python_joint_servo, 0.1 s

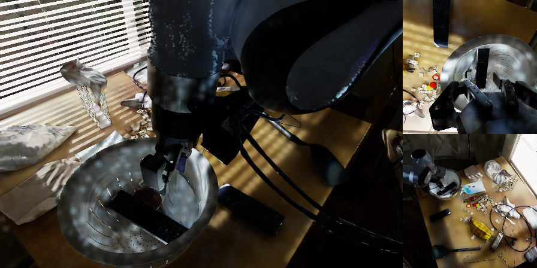R joints 15 20 3 -117 -5 145 35, 602 199 178, 14 2 -99, 20 98 5, 57. Camera 477 476 529, 19 -74 -65, -97 -26 1
arm.servo_j([0.266, 0.343, 0.059, -2.038, -0.096, 2.530, 0.618])
arm.gripper.move(0.057)

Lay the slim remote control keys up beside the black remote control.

arm.servo_j([0.292, 0.432, 0.047, -1.947, -0.123, 2.521, 0.669])
